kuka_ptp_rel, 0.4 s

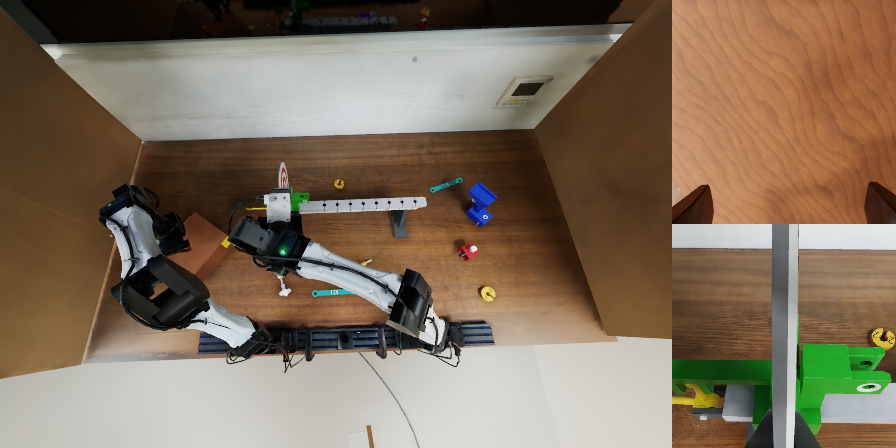R joints 65 119 112 -49 51 50, 332 155 254, 85 0 -53, 0 -100 0, 5. L joints 38 110 94 -72 0 -76, 292 479 133, 1 1 -100, 91 42 1, 61. Camera 40 22 909, 35 0 -94, -3 -100 -1

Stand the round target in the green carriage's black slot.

R: PTP_REL {A1 -0.05, A2 -0.20, A3 -2.41, A4 2.30, A5 -0.03, A6 -0.06}
R: GRIP(0.0)
L: GRIP(60.3)
